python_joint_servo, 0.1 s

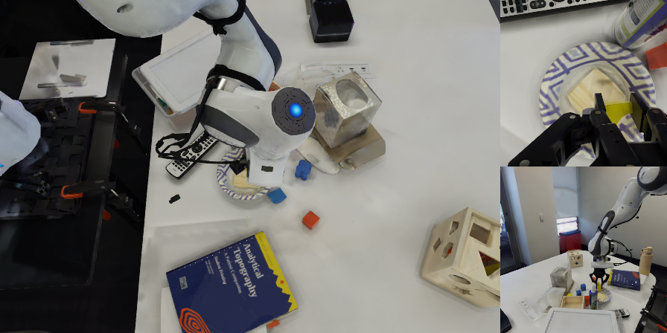R joints -16 45 7 -116 16 146 28, 513 -31 94, -18 29 -94, 81 58 2, 30. Camera 493 -391 783, 3 44 -90, 100 -8 -1
arm.servo_j([-0.272, 0.777, 0.121, -2.020, 0.286, 2.554, 0.492])
arm.gripper.move(0.030)

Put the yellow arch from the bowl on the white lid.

arm.servo_j([-0.258, 0.554, 0.129, -2.231, 0.300, 2.527, 0.523])
arm.gripper.move(0.000)
